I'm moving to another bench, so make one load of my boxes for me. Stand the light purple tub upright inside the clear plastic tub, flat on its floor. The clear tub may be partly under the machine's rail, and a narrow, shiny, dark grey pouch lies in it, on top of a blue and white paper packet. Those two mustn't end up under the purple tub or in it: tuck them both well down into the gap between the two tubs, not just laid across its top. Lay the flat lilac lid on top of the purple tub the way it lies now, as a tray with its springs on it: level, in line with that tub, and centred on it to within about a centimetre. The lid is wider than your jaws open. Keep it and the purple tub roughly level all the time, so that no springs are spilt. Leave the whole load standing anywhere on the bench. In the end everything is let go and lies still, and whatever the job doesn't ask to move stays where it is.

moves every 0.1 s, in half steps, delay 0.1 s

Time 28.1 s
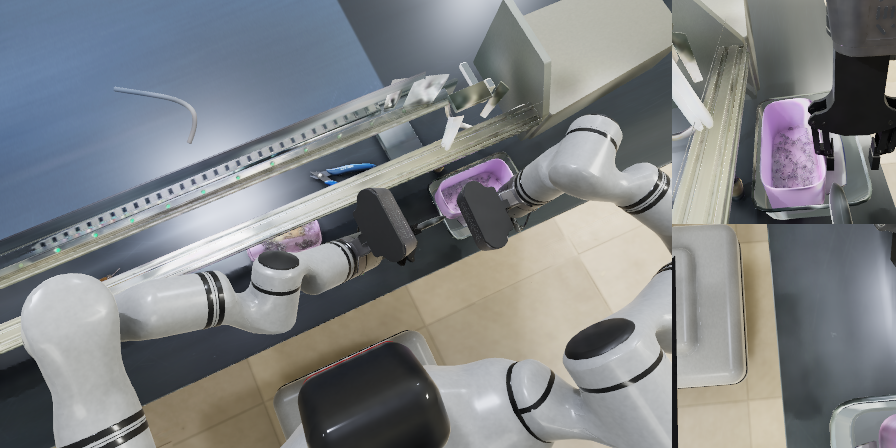C575 R561707301490599500466497594040e613635276 L531691296560570538540514410003e436604252

R501486498
R501474498
R508462506501498498500
R514454512
R540460536500496496500
R560468558499494493500
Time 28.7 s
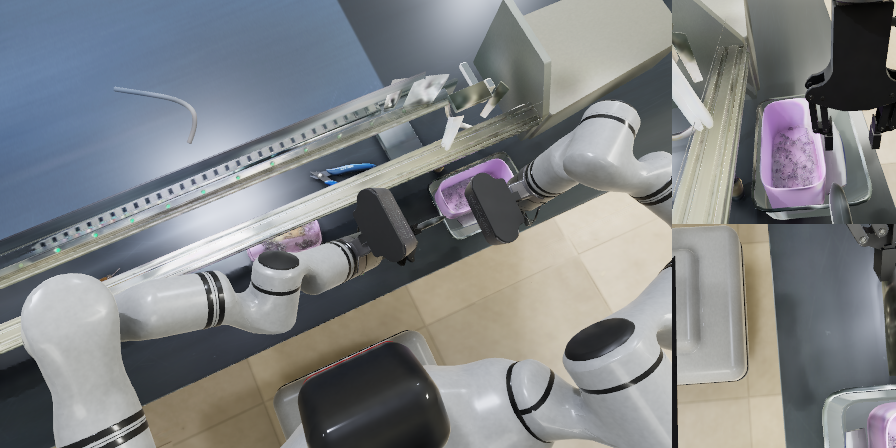C575 R564698304491600499463498593040e613629278 L531691296560570538540514410003e436604252

R577468573501498489500
R582466581503496490500
R578468576502496492500
R570470570502498492500
R548478547
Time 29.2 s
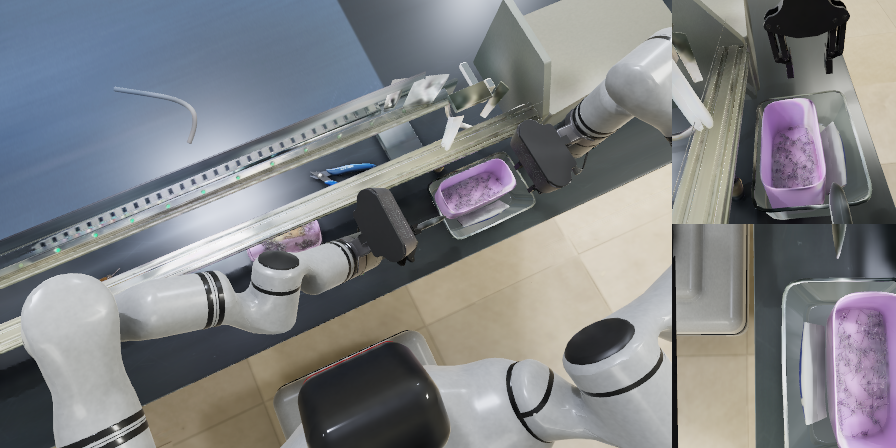C575 R584691323498600500459500591040e613621280 L531691296560570538540514410003e436604252

R529486531502500496500
R513494514
R504496505
hold
hold
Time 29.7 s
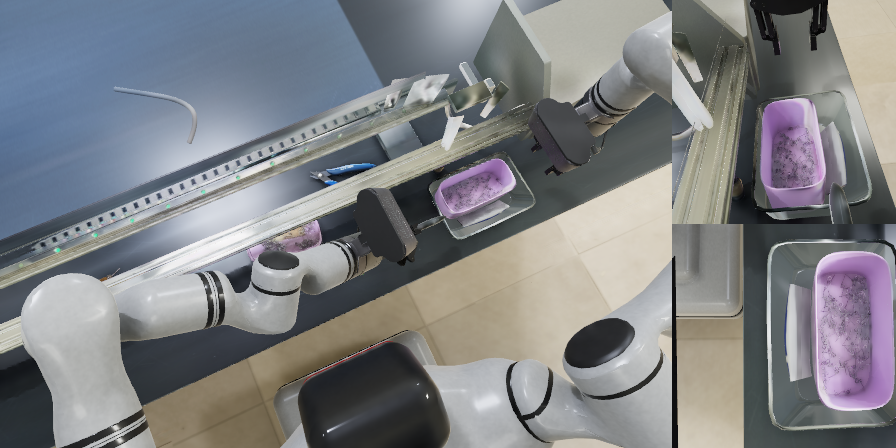C575 R587689326500600500459500591040e612619282 L531691296560570538540514410003e438606253

hold
L516500504
L531502509503500499498
L570506518506500501498e546550519
L598514524510500503498e577562524
L619520519508500502498
L627520520510502503498
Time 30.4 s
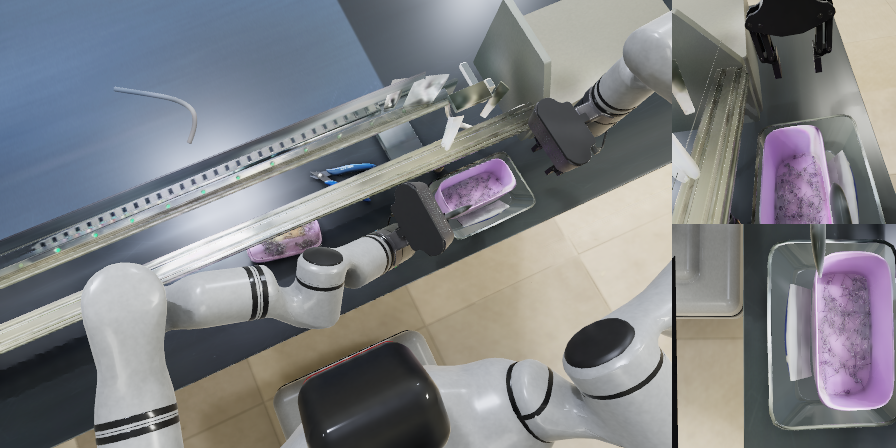C575 R587689326500600500459500591040e612618282 L548693302559568543542520411003e450613256

L600524516508504502498
L569534506
L535542507
L518548505e522544491
L507544504e511542492
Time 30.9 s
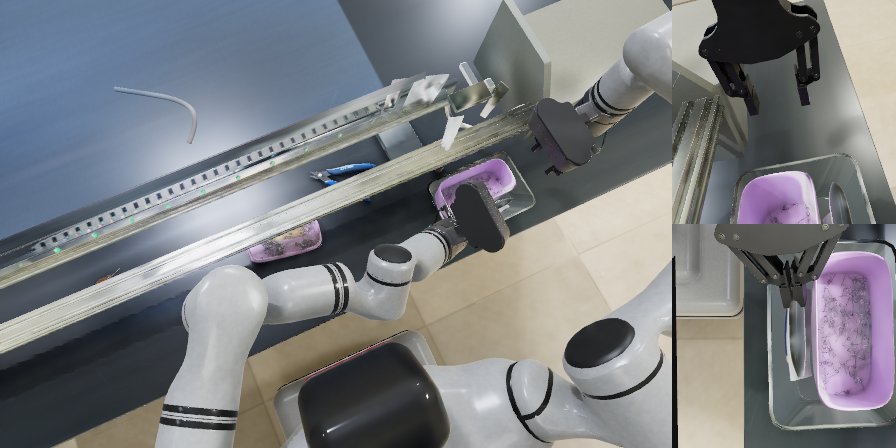C575 R587689326500600500459500591040e612618282 L564701306559567545540524411003e467621257

L503538504
L504520502
L500508500
hold
hold
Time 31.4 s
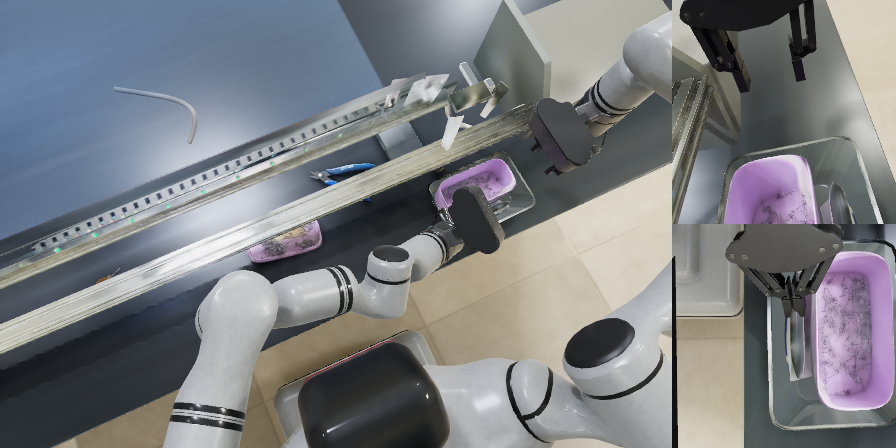C575 R587689326500600500459500591040e612618282 L564706306559567545540524411003e468626256

hold
hold
L501498503
L499496506
L497496505502500501514
L497498505502500501514
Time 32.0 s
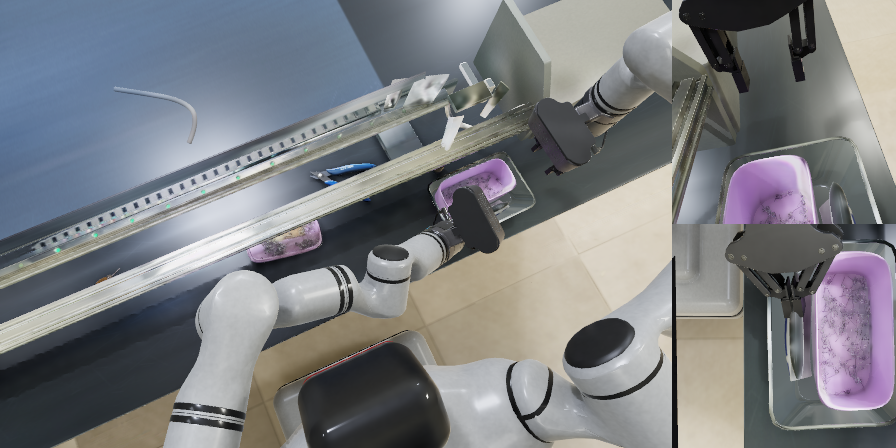C575 R587689326500600500459500591040e612618282 L564706307559567545540524411005e469626256

L498500504502500501510
hold
hold
hold
hold
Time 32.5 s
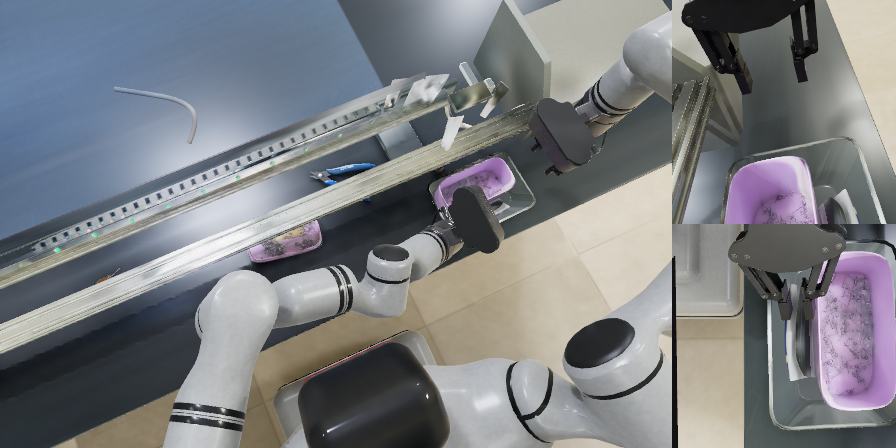C575 R587689326500600500459500591040e612619282 L564706307559567545540524412015e467624256

L496484498
L495470493
R486502493499506502478 L468454488497500501500
R471504487501514503478 L439446482495500502500
R432510470503530506486 L401450483493496501500
R404512455504546509500 L377458481490496502500
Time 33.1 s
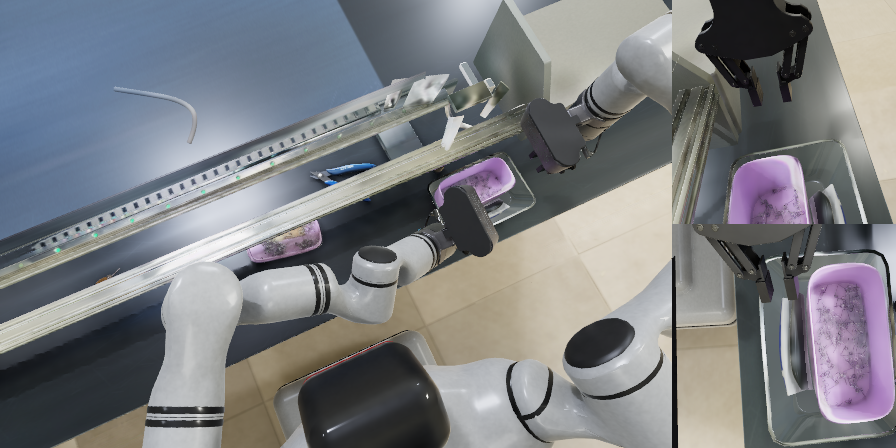C575 R581690324499600502473498596019e611621283 L554696300559569541539520410015e455617256

R384516442504552513500 L363468478487496503500
R377516441504556513500 L365466478488496501500e375458463
R372516443507556513500 L367474470490496502500e376474447
R370518442507556513500 L365484462488494501500
R370518442507554513500 L367490456491496500500
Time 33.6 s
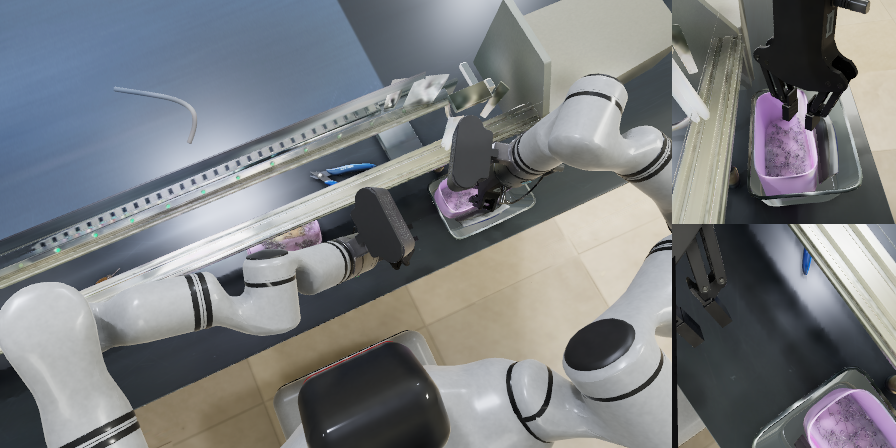C575 R551694309492599510531493595019e602630287 L522690291558575534538511408015e427606246

R369520444507554513500 L370492455494494499500e399478412
R367522443507554513500e372532551 L371496454493494501500e401498399
R366524442507554513500e352526543 L369502448490494502500
R365524444507554513500 L370502446489492499500
R365528439508556515500 L372502443489492499500
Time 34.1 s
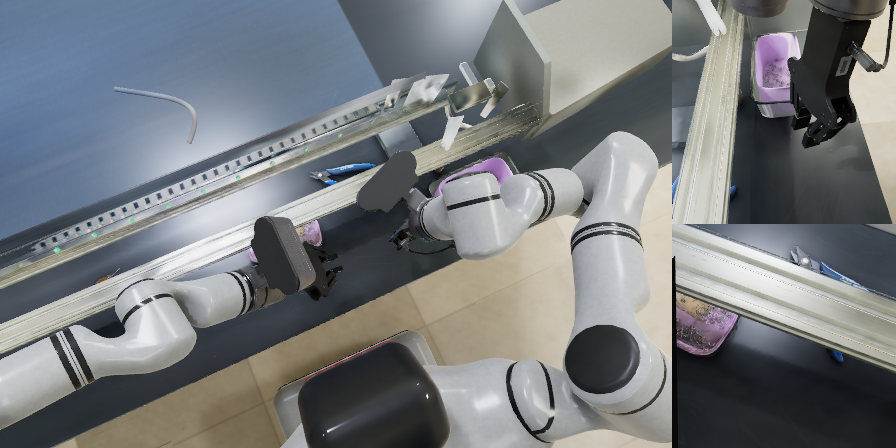C575 R520700295491597521579494561019e572639296 L491688278557576530538508408015e406603223

R374530439506552514500 L369504439488492501500
R383528439505548512500e360514461 L369506439488494501500e469516378
R417520455503534508500e403492475 L378506444489494499500e483516394
R444510469502516505500 L390508443489494499500
R474504489501508503500 L425504459491496500500
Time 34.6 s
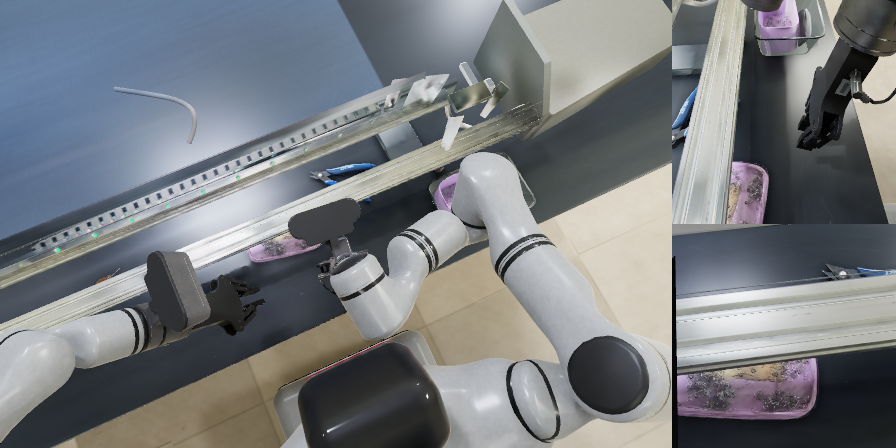C575 R497706284493596528597500526019e543643292 L460688264557578526540502408015e397606197

R490502493 L452502475496496500500
Re496476512 L481500488
Re496476512 L491502495
R496498503
hold
